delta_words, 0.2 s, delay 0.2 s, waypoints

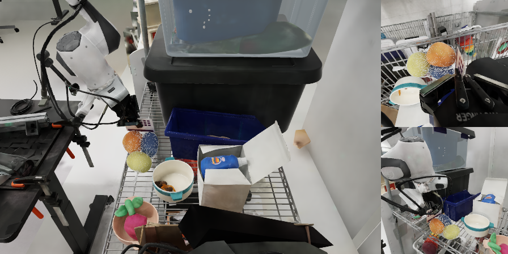R -173 582 691, 35 92 18, 12 -23 97, 3. Camera 693, 0 65 76, 100 0 0

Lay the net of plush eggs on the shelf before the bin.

R right 9 down 19 away 5 tipaway 1 cw 1 close 3
